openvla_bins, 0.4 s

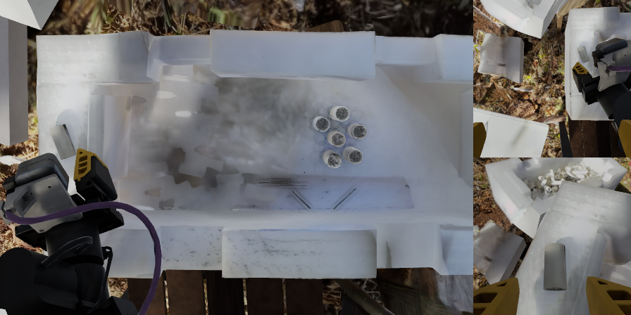R -206 10 716, -27 -82 51, 94 -35 -6, 44. L -298 118 504, 1 -56 83, 100 -1 -2, 93. Camera 869, -3 10 -99

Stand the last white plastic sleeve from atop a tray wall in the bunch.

127 123 135 129 128 129 121 128 128 128 128 128 128 255
